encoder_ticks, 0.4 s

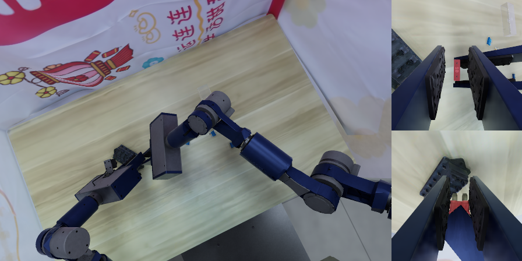R joints -44 123 90 -35 7 72 133, 464 159 84, 3 53 -84, -93 32 17, 16. L joints -103 -111 91 -115 -16 104 -7, 475 183 95, 35 -60 -72, -16 -80 58, 19. Camera 372 51 868, 14 -8 -99, -43 -90 1
1551,3450,3075,1645,2126,2872,3559,16,871,785,3088,738,1864,3230,1968,19

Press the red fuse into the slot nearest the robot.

1551,3450,3075,1645,2126,2871,3558,11,871,785,3089,739,1864,3233,1969,0
